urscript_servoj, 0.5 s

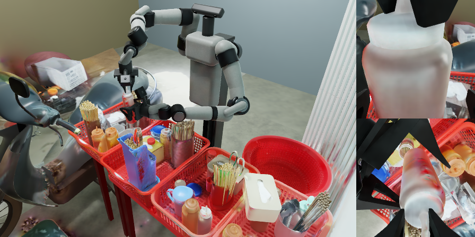R joints -94 20 -68 -77 39 89 -56, 471 -63 418, 1 -1 -100, 77 -64 1, 21. L joints -18 33 -32 -112 33 11 -44, 470 -75 333, 15 -99 -7, -99 -16 1, 89. Camera 1093 812 983, -61 -56 -56, -68 74 0
servoj([-1.6353, 0.3409, -1.1794, -1.3432, 0.6878, 1.5548, -0.9725]) # right
rq_move(195) # right
servoj([-0.3142, 0.5812, -0.5510, -1.9620, 0.5817, 0.1835, -0.7649]) # left
rq_move(2) # left

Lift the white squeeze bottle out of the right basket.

servoj([-1.6482, 0.3362, -1.1895, -1.3305, 0.6826, 1.5443, -0.9946]) # right
rq_move(255) # right
servoj([-0.3142, 0.5828, -0.5464, -1.9603, 0.5742, 0.1835, -0.7639]) # left
rq_move(10) # left
